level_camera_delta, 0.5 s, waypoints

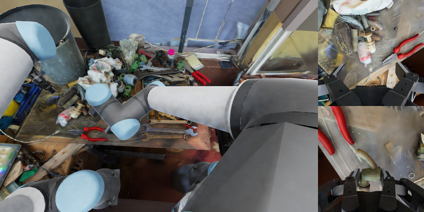R -179 644 231, 0 100 -1, 51 0 86, 37. L -435 443 325, 0 100 0, 80 0 -61, 85. Camera 706, 2 88 48, 100 -3 0

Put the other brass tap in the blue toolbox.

R665457578500564501463 L500500500
